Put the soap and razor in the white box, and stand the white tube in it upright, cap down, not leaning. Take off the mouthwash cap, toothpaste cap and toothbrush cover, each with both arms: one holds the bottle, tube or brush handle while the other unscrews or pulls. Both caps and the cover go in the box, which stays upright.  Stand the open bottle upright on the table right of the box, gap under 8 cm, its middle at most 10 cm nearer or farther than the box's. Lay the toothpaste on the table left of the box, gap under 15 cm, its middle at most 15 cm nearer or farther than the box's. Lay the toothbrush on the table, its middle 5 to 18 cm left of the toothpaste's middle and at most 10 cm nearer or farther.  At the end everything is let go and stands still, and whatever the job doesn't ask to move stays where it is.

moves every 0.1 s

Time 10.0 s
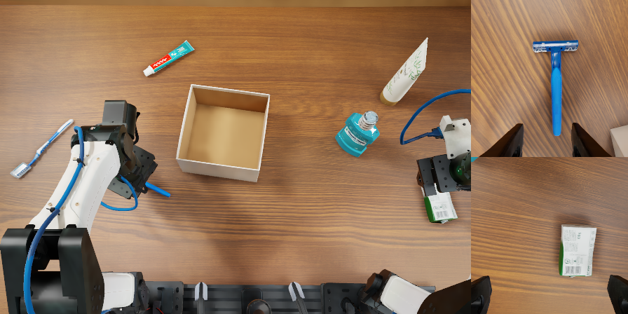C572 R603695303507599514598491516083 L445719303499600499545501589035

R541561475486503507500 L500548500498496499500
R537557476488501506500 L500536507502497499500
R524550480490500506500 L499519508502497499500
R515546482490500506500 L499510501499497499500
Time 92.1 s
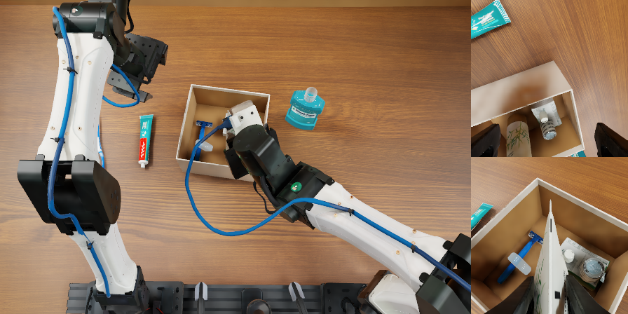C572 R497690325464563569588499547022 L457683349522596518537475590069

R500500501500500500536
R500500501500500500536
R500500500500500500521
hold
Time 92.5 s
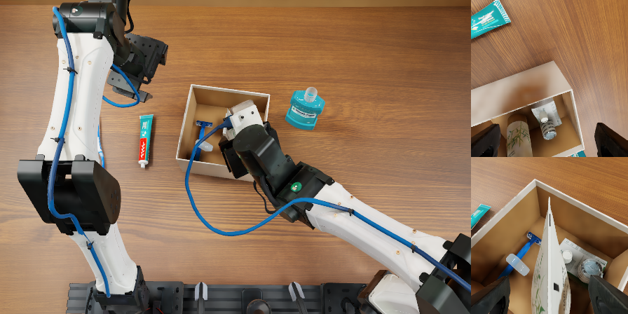C572 R498690325465563570589499546056 L457683349522596518537475590069

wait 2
R506488485500499501500
R512476471500498502500
R520463459501498502500
R525459455
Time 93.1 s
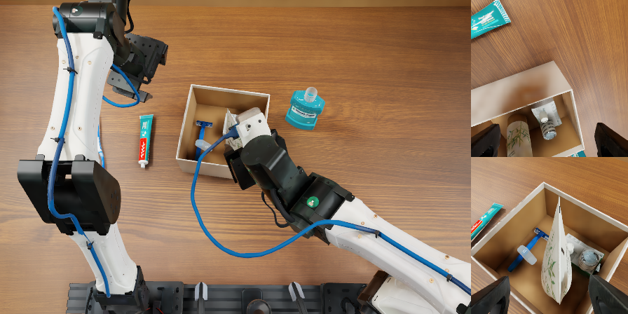C572 R501680316462561569587499549056 L457683349522596518537475590069

R526453464502501503500
R524445475502502504500
R520458486501503502514
R516473491499503500514
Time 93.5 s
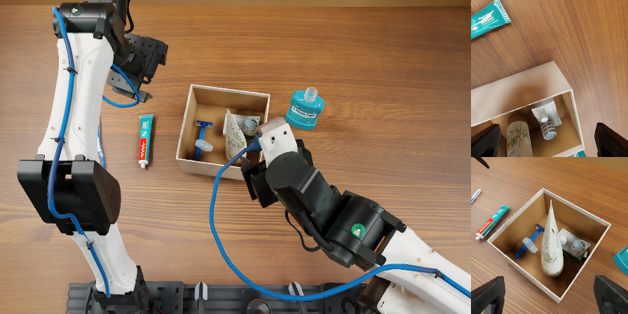C572 R509666307462561569588500548066 L457683349522596518537475590069

R511493494498502498507
R505499498
R502496499
R502496499
R502496499
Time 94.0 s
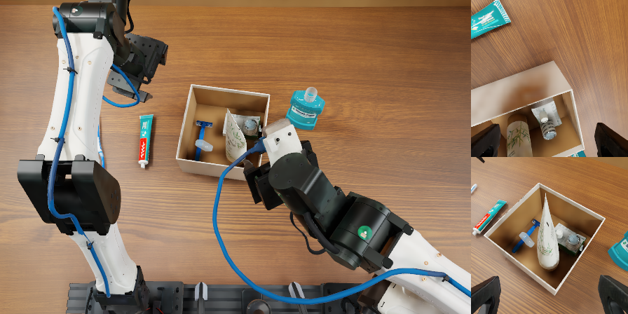C572 R510666306464563569588499547070 L457683349522596518537475590069

R502496499
R501496499
R501496500
R501497500
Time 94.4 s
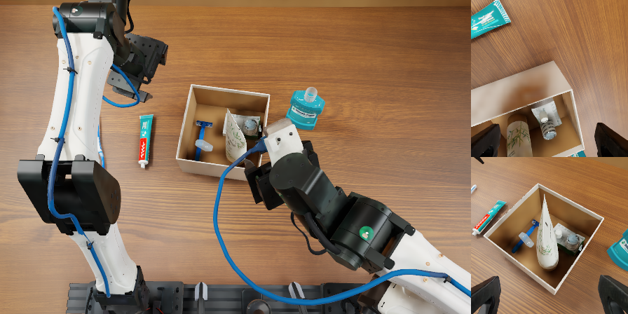C572 R511665306464563569588499547070 L457683349522596518537475590069

hold
hold
hold
hold
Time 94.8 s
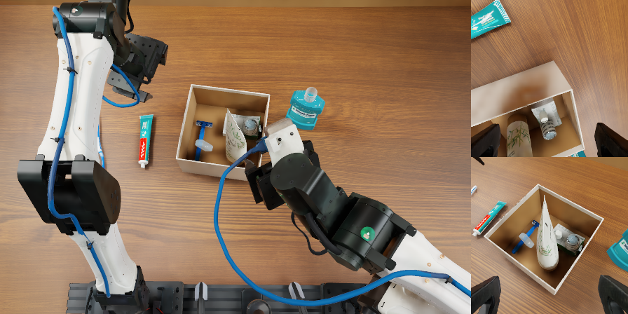C572 R511665306464563569588499547070 L457683349522596518537475590069

hold
hold
hold
hold
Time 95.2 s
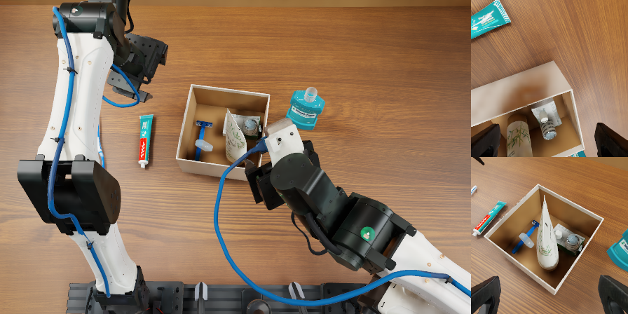C572 R511665306464563569588499547070 L457683349522596518537475590069

hold
hold
hold
hold
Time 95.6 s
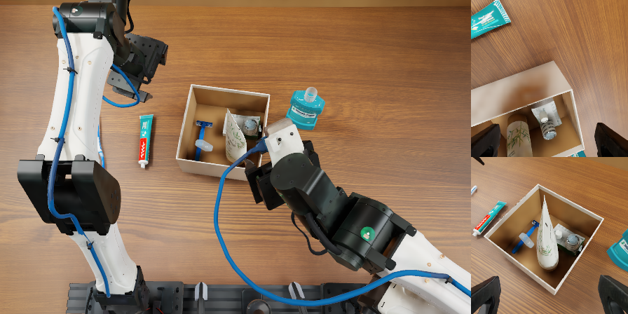C572 R511665306464563569588499547070 L457683349522596518537475590069

done
